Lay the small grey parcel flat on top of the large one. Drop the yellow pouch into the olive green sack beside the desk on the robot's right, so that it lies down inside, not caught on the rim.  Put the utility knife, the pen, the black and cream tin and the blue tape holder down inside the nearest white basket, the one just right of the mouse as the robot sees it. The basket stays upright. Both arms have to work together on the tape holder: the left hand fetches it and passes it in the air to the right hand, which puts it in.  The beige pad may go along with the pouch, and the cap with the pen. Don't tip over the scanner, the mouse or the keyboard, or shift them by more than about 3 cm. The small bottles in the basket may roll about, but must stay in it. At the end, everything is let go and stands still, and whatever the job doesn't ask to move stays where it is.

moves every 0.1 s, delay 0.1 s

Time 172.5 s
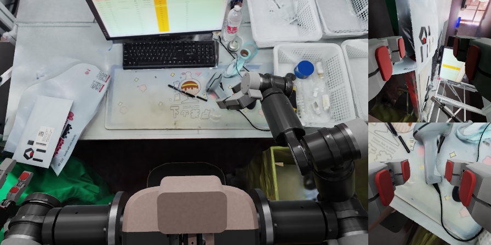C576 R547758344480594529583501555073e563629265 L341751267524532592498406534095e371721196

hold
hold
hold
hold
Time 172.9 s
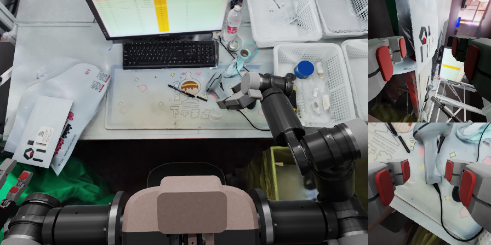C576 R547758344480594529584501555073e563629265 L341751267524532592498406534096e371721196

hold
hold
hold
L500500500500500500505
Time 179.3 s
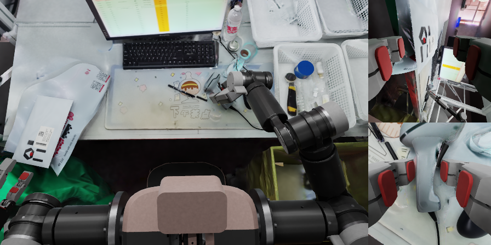C576 R540775355479594528581500559051e562645278 L341750267524532592498406534095e371721196

hold
L500500500500500500506
hold
hold
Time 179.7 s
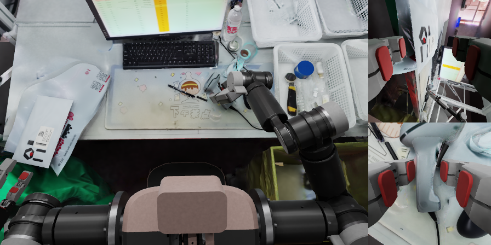C576 R540775355479594528581500559051e562645278 L341750267524532592498406534093e371721196

L500500500500500500506
hold
hold
R501483498 L500500500500500500507
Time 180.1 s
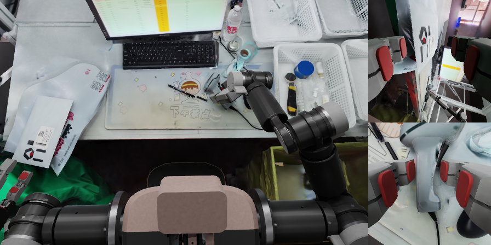C576 R540775355479594528581500559051e563643277 L341750267524532592498406534099e371721196

R503465495
R493460496502496502500
R482461497504493503500 L500500500500500500506
R470472499506489505500
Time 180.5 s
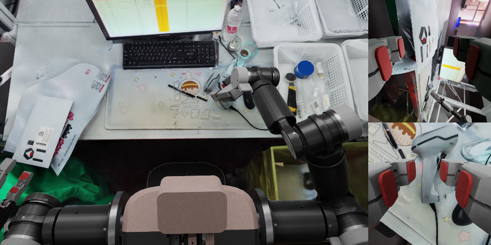C576 R536760353476593529577500564051e565636274 L341750267524532592498406534097e371721196

R461484500507485507500
R457496502507486508500 L500500500500500500505
R455505503507486508500
R458516504505488507495
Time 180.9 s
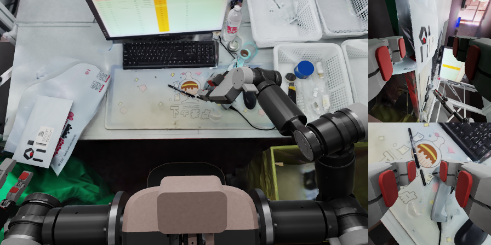C576 R518757353459586531560500580055e570634275 L341750267524532592498406534092e371721196

R460523507504490507492 L500500500500500500505
R465524505503491506500
R470523504503493505500
R484513503502496503500
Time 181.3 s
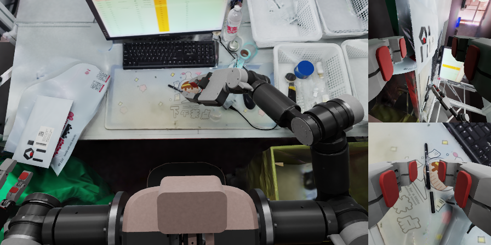C576 R502766356447579530548500588046e573642283 L341750267524532592498406534099e371721196

R497504499
hold
hold
hold
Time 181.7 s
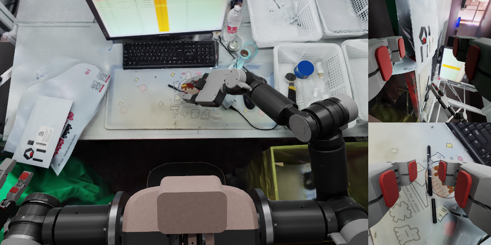C576 R501767356446579529548500588044e574646285 L341750267524532592498406534096e371721196

hold
hold
hold
R500500500500500500495
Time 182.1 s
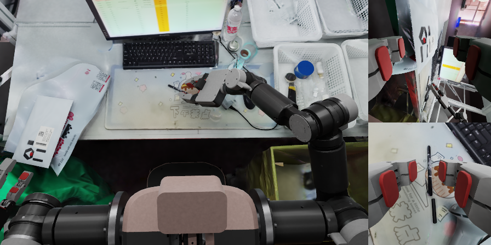C576 R501767356446579529548500588043e574646285 L341750267524532592498406534094e371721196

hold
R500500500500500500506
hold
hold
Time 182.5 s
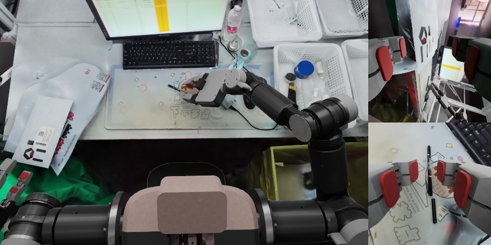C576 R501767356446579529548500588039e574646285 L341750267524532592498406534097e371721196

L500500500500500500505
hold
hold
L500500500500500500505
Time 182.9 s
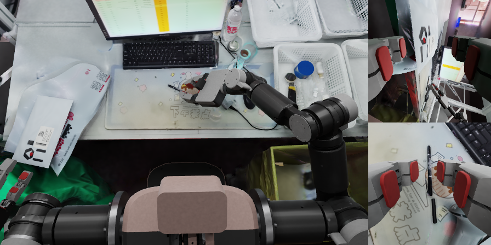C576 R501767356446579529548500588038e574646285 L341750267524532592498406534100e371721196

hold
hold
L500500500500500500506
hold
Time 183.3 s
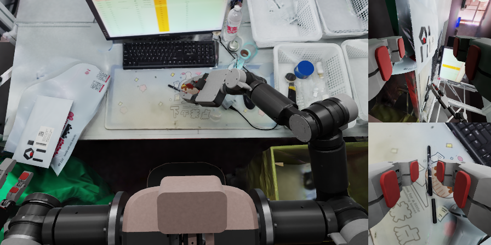C576 R501767356446579529548500588040e574646285 L341750267524532592498406534094e371721196

hold
L500500500500500500507
hold
hold
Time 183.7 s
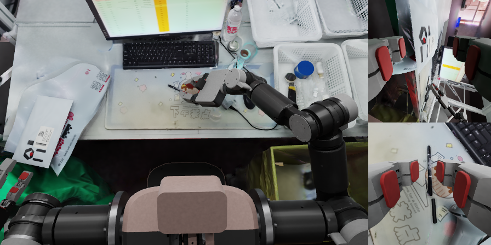C576 R501767356446579529548500588038e574646285 L341750267524532592498406534093e371721196

L500501500500500500506
hold
hold
L500500500500500500506
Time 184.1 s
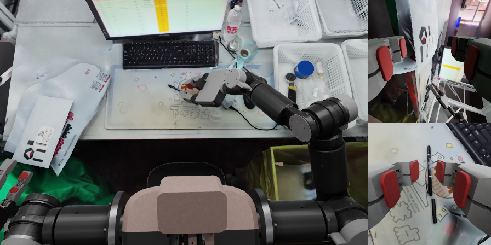C576 R501767356446579529548500588041e574646285 L341751267524532592498406534098e371721196

hold
hold
hold
hold
